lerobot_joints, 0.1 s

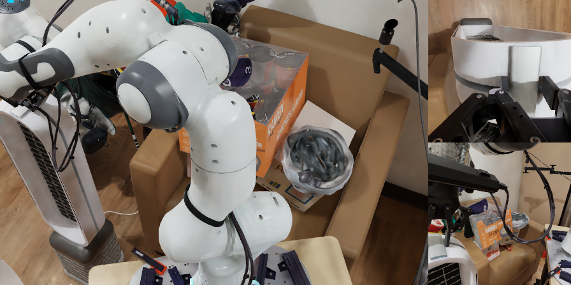R joints 5 12 39 -115 -6 138 83, 469 438 365, 14 20 -97, 59 77 25, 42. Camera -453 88 1306, 61 -9 -79, -14 -99 0
{"j1.pos": 4.6, "j2.pos": 11.9, "j3.pos": 39.4, "j4.pos": -115.0, "j5.pos": -6.1, "j6.pos": 138.0, "j7.pos": 83.3, "grip.pos": 48}

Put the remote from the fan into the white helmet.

{"j1.pos": 4.4, "j2.pos": 11.2, "j3.pos": 39.3, "j4.pos": -115.9, "j5.pos": -5.6, "j6.pos": 138.4, "j7.pos": 82.9, "grip.pos": 2}
